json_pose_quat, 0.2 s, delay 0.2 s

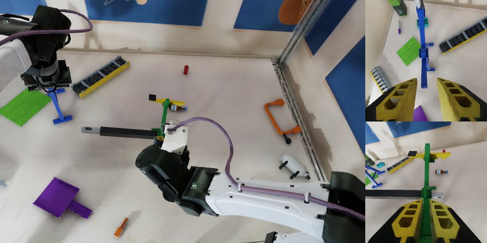R 302 -46 119, 87 7 -48, -1 -98 -17, 10. L 448 257 176, 38 27 -88, 31 -94 -16, 34. Camera -1 -2 699, 53 -14 -84, -8 -99 12
{"right": {"position": [0.302, -0.046, 0.119], "rotation": [0.072, -0.859, 0.050, -0.505], "gripper": 0.010}, "left": {"position": [0.448, 0.257, 0.176], "rotation": [0.112, -0.961, -0.134, -0.214], "gripper": 0.034}}

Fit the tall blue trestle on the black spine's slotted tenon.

{"right": {"rotation": [0.072, -0.859, 0.051, -0.505], "gripper": 0.000}, "left": {"position": [0.461, 0.266, 0.182], "rotation": [0.131, -0.951, -0.145, -0.240]}}
